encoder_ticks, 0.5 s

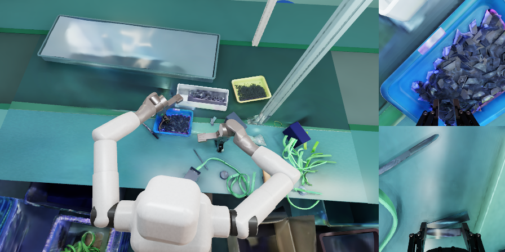R joints 68 49 -89 -92 0 35 68, 407 -209 30, -2 7 -100, 99 10 -1, 59. L joints -89 13 121 -54 -90 58 -16, 544 117 37, 7 -7 -100, -71 -70 0, 23. Camera 23 -46 1250, 38 1 -93, 6 -100 1
2818,2606,1034,998,2051,2443,2826,59,1037,2192,3423,1437,1024,2709,1861,23

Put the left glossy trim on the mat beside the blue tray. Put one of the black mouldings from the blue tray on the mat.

2877,2621,999,973,2086,2455,2831,51,991,2197,3453,1412,985,2707,1857,12
